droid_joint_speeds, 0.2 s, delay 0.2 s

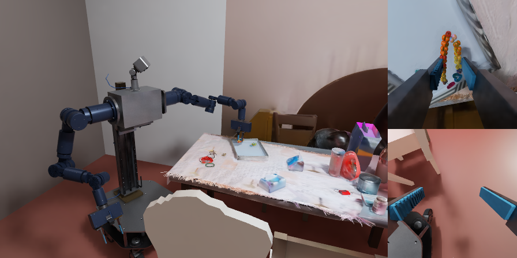R joints 88 -74 58 95 -4 -63 -144, 421 -420 -142, 46 0 -89, 1 -100 1, 92. L joints -82 -20 84 -93 -70 89 81, 391 745 57, 0 0 -100, -99 -14 -1, 29. Torso joints 526. Base. Head 46 52. Camera 1467 -877 847, -66 67 -34, 71 70 0

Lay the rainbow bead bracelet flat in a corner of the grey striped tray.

[0.00, 0.00, 0.00, 0.00, 0.00, 0.00, 0.00, 0.01, 0.00, -0.09, 0.12, 0.07, 0.09, -0.14, 0.02, 1.00, 0.000, 0.000, 0.000, 0.00, 0.00, 0.00]
